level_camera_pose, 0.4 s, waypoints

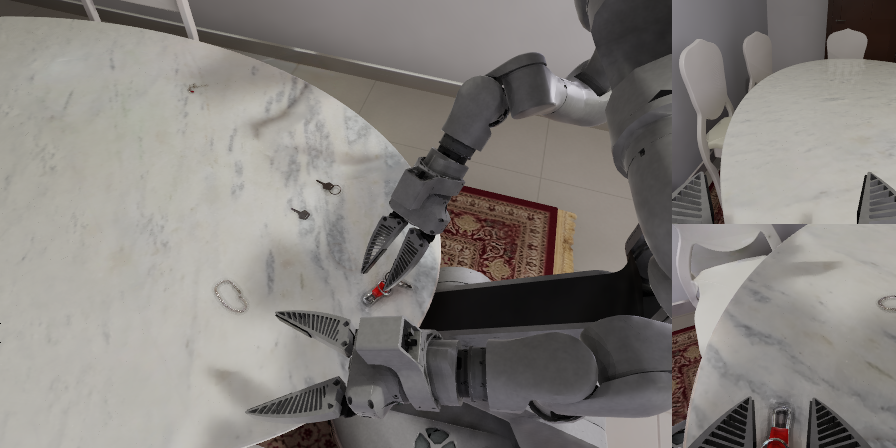R 75 721 438, -46 75 -48, -71 1 70, 42. L -84 590 227, -92 34 18, 19 0 98, 119. Camera 790, 0 79 61, 100 0 0
R519680359454575452429501570042 L479647307408534518519500598119

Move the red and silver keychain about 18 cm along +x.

R523682362453576455431501573050
